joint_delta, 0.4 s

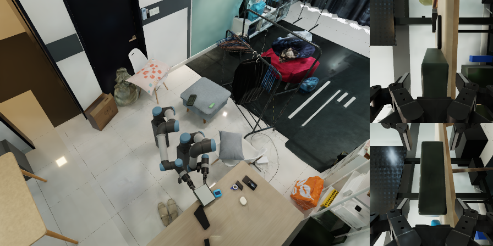R joints -297 -45 136 -271 -109 90, -187 -745 772, -71 -70 0, 0 0 -100, 70. L joints -300 -28 41 -14 66 -90, -297 -714 775, -11 -99 1, 0 -1 -100, 70. Camera -817 -1176 2728, 39 45 -80, 75 -66 0

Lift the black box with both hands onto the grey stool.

R492501489512507500501 L503522460519503500501
